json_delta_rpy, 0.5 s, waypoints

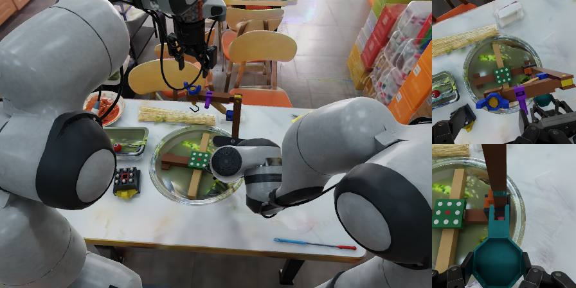R 428 -9 127, 50 -4 -86, -9 -100 -1, 64. L 556 118 447, 6 1 -100, -37 -93 -3, 74. Camera -120 -2 952, 63 5 -78, 8 -100 0

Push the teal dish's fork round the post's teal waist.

{"right": {"position": {"x": 9.1, "y": -0.5, "z": 0.6}, "rotation": {"roll": 0.5, "pitch": 0.1, "yaw": 0.5}, "grip": 0.27}, "left": {"position": {"x": 0.3, "y": 0.0, "z": 0.0}, "grip": 0.83}}
